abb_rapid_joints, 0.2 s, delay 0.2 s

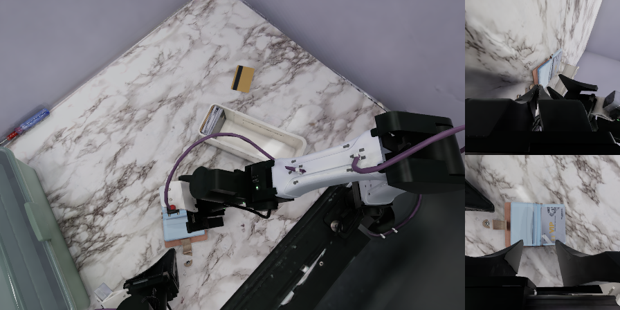R joints 45 97 48 5 -5 -10, 282 -7 42, 44 59 -68, 83 -56 5, 69. L joints -31 71 13 22 1 -90, 245 116 39, 67 -43 -60, 51 -32 80, 0. Camera 149 3 752, 21 -22 -95, -72 -69 0
T_ROB_R: MoveAbsJ [45.1,96.7,48.3,5.2,-5.4,-9.7], vmax, fine, tool0;
T_ROB_R: g_MoveTo 69.4;
T_ROB_L: MoveAbsJ [-31.0,70.9,13.1,21.6,1.4,-89.5], vmax, fine, tool0;
T_ROB_L: g_MoveTo 0.0;

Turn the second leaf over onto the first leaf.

T_ROB_R: MoveAbsJ [46.3,94.1,47.4,8.2,-8.7,-8.1], vmax, fine, tool0;
T_ROB_R: g_MoveTo 69.6;
T_ROB_L: MoveAbsJ [-30.9,70.6,13.0,23.2,1.0,-89.6], vmax, fine, tool0;
T_ROB_L: g_MoveTo 0.2;
